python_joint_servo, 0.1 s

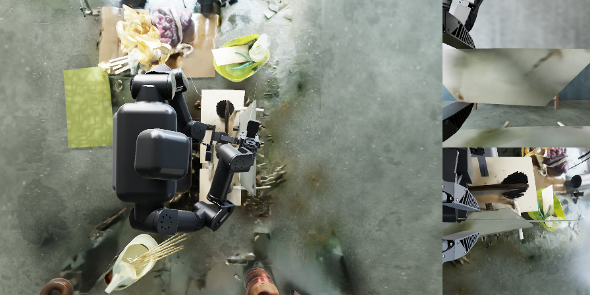R joints -40 -10 66 -105 18 82 59, 380 86 237, 7 37 -93, 99 -17 1, 33. L joints -6 23 -74 -82 -42 50 47, 379 49 166, 98 -20 -1, -1 0 -100, 79. Camera 213 11 1996, 2 1 -100, 100 1 2
right.servo_j([-0.706, -0.174, 1.156, -1.825, 0.319, 1.432, 1.036])
right.gripper.move(0.033)
left.servo_j([-0.113, 0.394, -1.293, -1.433, -0.738, 0.866, 0.814])
left.gripper.move(0.079)

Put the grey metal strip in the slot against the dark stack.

right.servo_j([-0.684, -0.165, 1.155, -1.799, 0.320, 1.401, 1.018])
right.gripper.move(0.029)
left.gripper.move(0.066)
